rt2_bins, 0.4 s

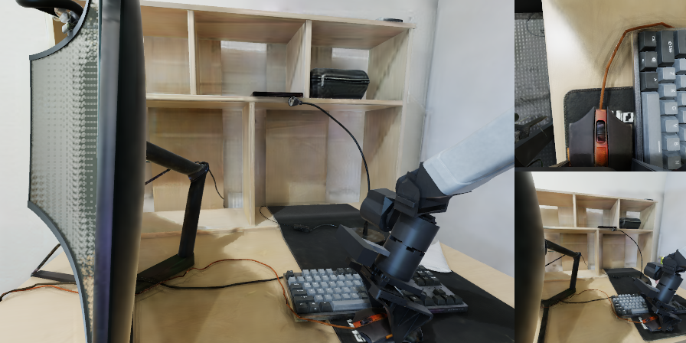R 292 99 35, 5 39 -92, 100 -10 1, 61. Camera -59 396 369, 97 -16 -16, -16 -99 1

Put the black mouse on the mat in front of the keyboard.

0 127 128 128 127 128 128 80
